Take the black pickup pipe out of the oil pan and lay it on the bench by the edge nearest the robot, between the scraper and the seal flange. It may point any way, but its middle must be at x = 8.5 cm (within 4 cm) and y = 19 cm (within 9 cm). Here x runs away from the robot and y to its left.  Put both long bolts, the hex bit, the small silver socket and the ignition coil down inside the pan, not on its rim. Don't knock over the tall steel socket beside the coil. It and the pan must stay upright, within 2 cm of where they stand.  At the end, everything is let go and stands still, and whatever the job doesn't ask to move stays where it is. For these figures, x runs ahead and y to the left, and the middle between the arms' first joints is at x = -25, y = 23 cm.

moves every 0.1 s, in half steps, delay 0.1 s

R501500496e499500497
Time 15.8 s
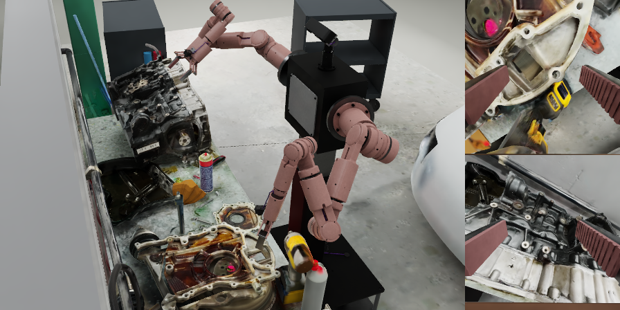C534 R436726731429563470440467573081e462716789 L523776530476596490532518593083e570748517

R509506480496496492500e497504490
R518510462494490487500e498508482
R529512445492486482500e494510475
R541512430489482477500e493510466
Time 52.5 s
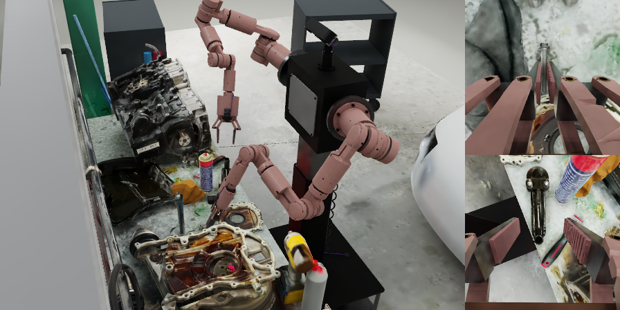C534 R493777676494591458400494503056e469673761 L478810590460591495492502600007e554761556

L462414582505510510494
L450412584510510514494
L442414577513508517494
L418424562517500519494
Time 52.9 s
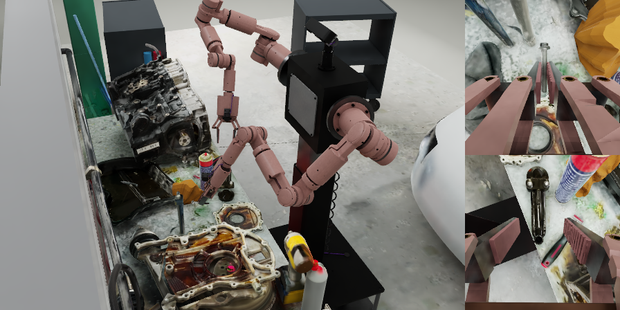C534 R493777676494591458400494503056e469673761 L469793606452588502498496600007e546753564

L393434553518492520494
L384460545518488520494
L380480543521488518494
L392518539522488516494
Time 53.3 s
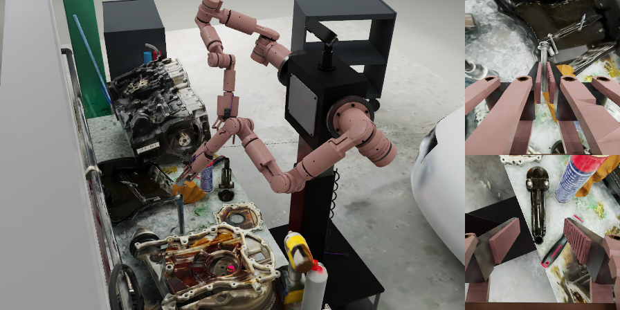C534 R493777676494591458400494503056e469673761 L446782617439579511494482598007e541746571

L402546536524488517494
L430570530521490512494
L452578527518492509494
L472568518512494507494
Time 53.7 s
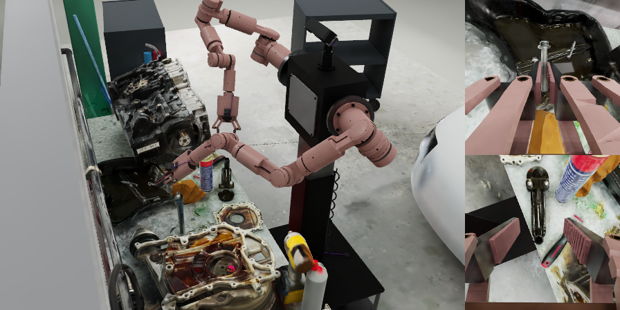C534 R493777676494591458400494503056e469673761 L426791625429568518490464593007e541745577

L486554508508496503494
L494540504
L499530502
L500516500500500500514
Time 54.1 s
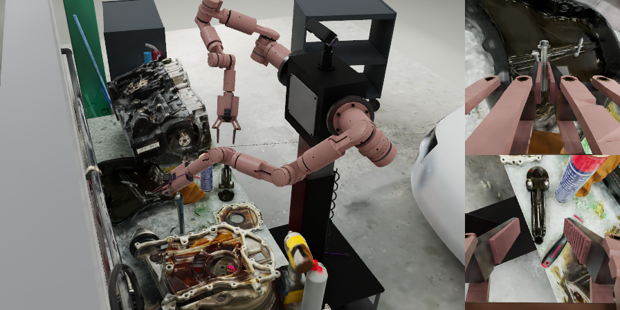C534 R493777676494591458400494503056e469673761 L423802626427566520488460591007e542746580

L500504500500500500514
L500500500500500500512
hold
hold
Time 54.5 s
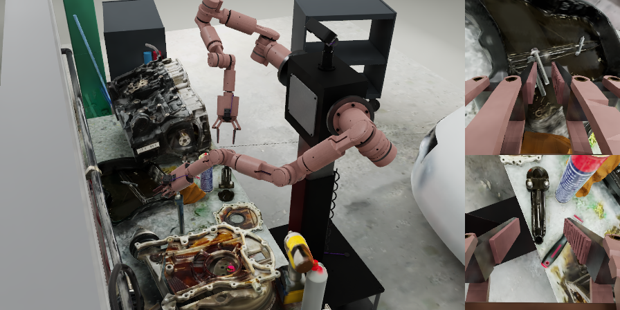C534 R493777676494591458400494503056e469673761 L423803627427566520488460591019e542746580

hold
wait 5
L499478502497504501500
L501454503493508502500
L508434503475524506500
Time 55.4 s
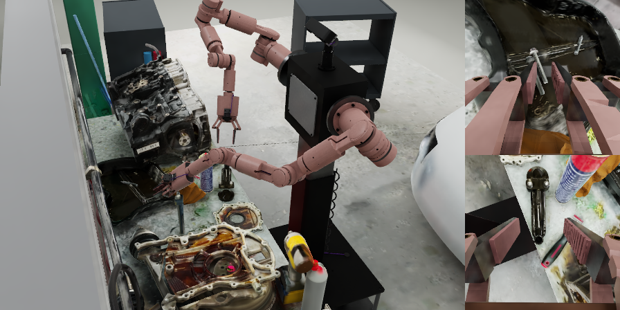C534 R493777676494591458400494503056e469673761 L424802627428566520489460591020e542746580

L511422504458540510500
L516428491449550511500
L522436476443556511500
L523446466443558511500
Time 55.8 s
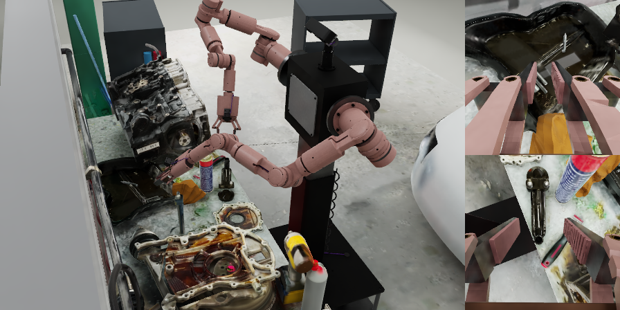C534 R493777676494591458400494503056e469673761 L427786626430568521523493597020e538741572

L524450462445558512500
L525454460446558514500
L527456461446560514500
L527456461446560512500
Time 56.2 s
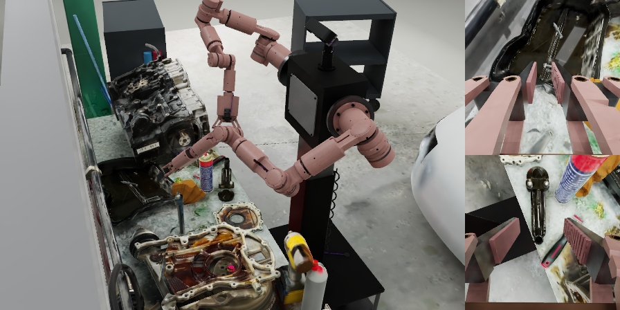C534 R493777676494591458400494503056e469673761 L433776619433571523561535571020e536732558

L525456460446560512500e502476460
L525456460448560515500e506488466
L526458465452558514500
L530464460450560514500
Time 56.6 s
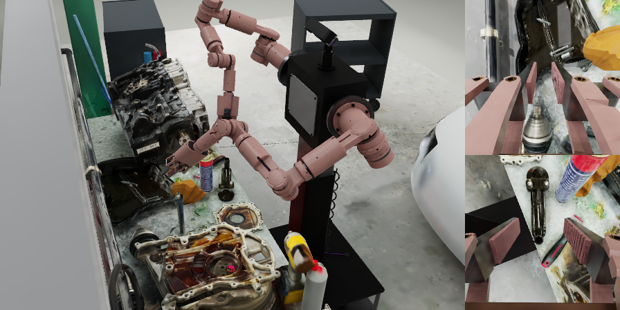C534 R493777676494591458400494503056e469673761 L439767611437574524577561517020e536726548

L528462459450562516500e509476458
L528466457450562516500e513488464
L532472460452562514500
L531476456454562515500
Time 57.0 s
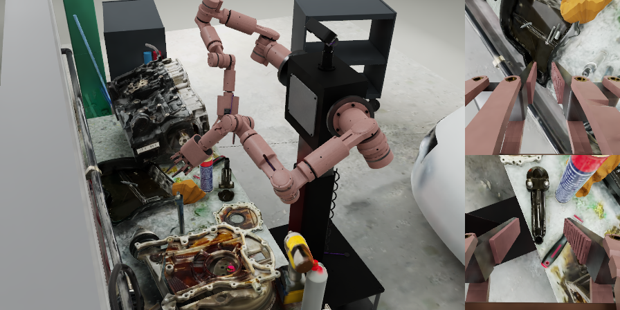C534 R493777676494591458400494503056e469673761 L446760603440576524563564456020e538720538

L532478454454562515500e520490458
L532486452453564517513e522502463
L533492457456564516513
L530504453456562516521
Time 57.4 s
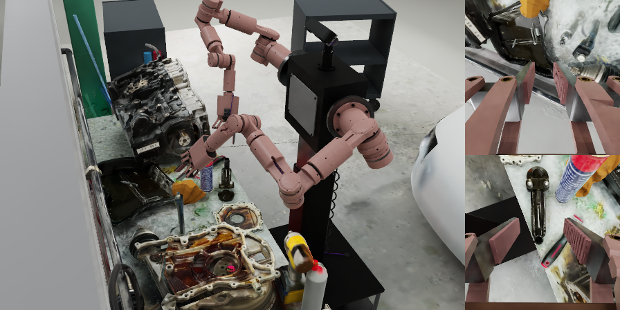C534 R493777676494591458400494503056e469673761 L453756594443578526522545413028e542716529

L527514456458564517514e528506463
L522534457458564517521e529524466
L517552464462560516514
L511554474472544511509
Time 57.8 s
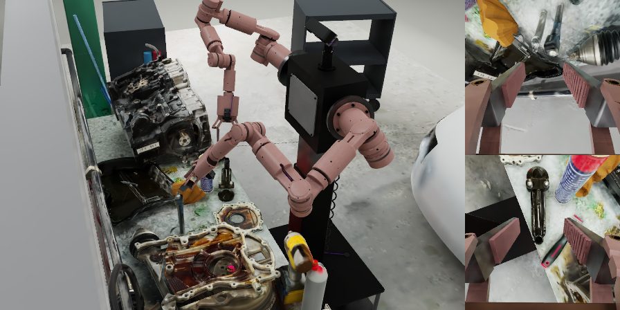C534 R493777676494591458400494503056e469673761 L458760585445579528470513405053e548716521

L505548481480530508500
L502528490490516505500
L501508496
hold
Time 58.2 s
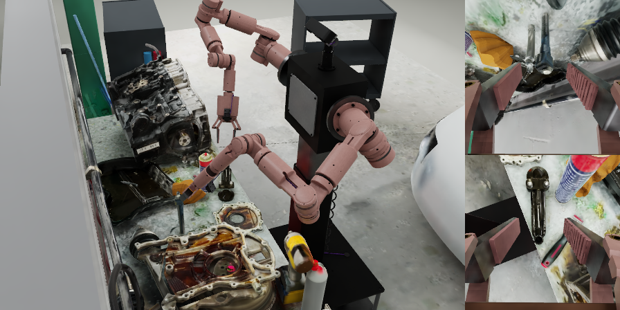C534 R493777676494591458400494503056e469673761 L459768583447579529452500412057e551719518

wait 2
L489518507499496497500
L480534514497490497500
L477540517499494497500
L475542516
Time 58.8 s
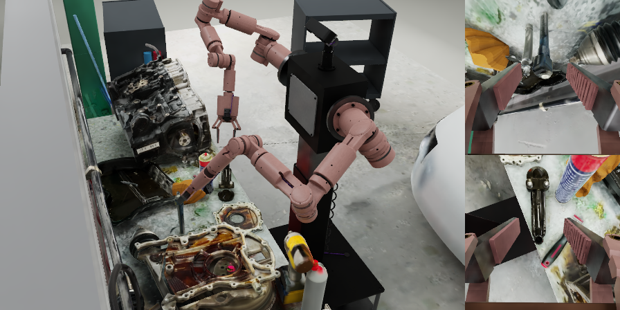C534 R493777676494591458400494503056e469673761 L456772584446580526456499410057e549721520

L479532511
L486524510
L493512506500500500460
L499504502500500500460
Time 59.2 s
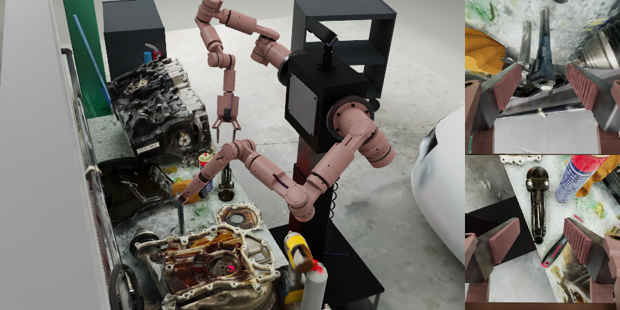C534 R493777676494591458400494503056e469673761 L452778586447581526456500410052e547723524

L500500500500500500460
L500500500500500500468
L500500500500500500468
L500500500500500500468
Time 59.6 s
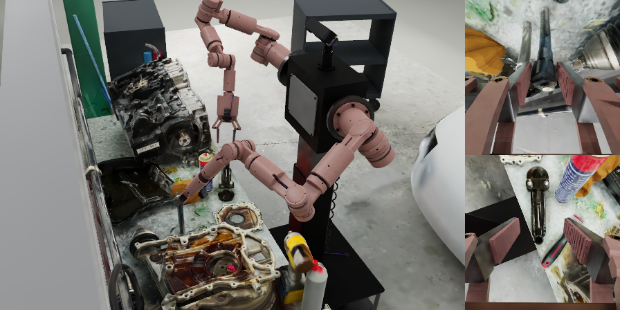C534 R493777676494591458400494503056e469673761 L452778586447581526456500410032e547723524

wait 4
L504476495500498500490
L509454488503496499490
L526434471511482493490
L542422454519468488490
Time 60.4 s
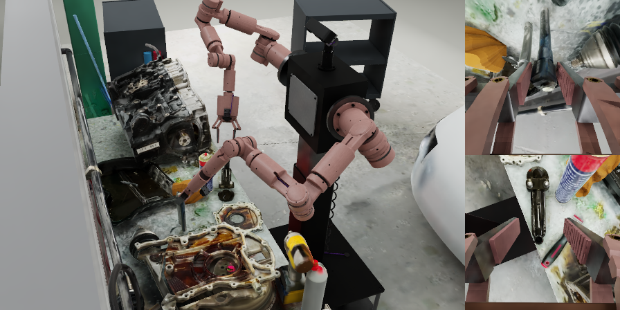C534 R493777676494591458400494503056e469673761 L455773584448581525460503408032e547721523

L538438471526462488490
L531458492528458487490
L523472523537448481490
L513478545544438480490e480532531
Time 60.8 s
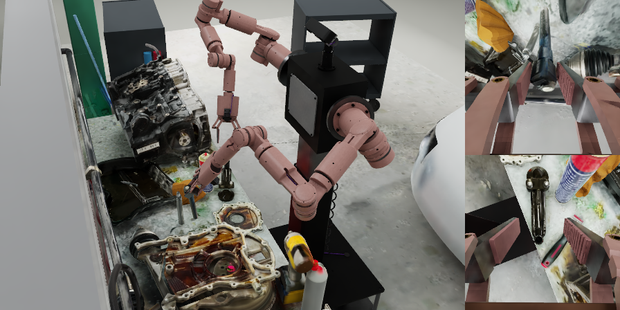C534 R493777676494591458400494503056e469673761 L463762580449582526492525404032e550717519

L505486555546436479490e475542544
L498492559548434479490
L490498556546434479490
L485504552546434479490
